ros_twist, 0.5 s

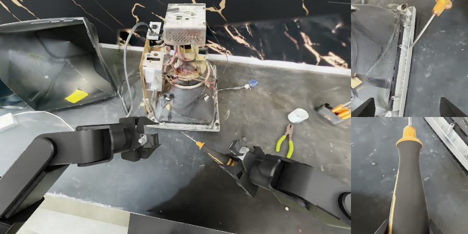R 313 -118 123, 42 49 -76, 81 -59 6, 30. L 378 82 165, 39 -67 -63, -88 -7 -47, 55. Base. Camera 220 27 540, 50 0 -87, 0 -100 0

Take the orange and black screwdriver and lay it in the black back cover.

right_twist: {linear: {x: 0.070, y: 0.125, z: 0.000}, angular: {x: -0.02, y: -0.04, z: 0.72}}
right_gripper: {position: 0.000}
left_twist: {linear: {x: 0.000, y: 0.000, z: 0.000}, angular: {x: 0.00, y: 0.00, z: 0.00}}
left_gripper: {position: 0.056}
cmd_vel: {linear: {x: 0.000, y: 0.000}, angular: {z: 0.000}}
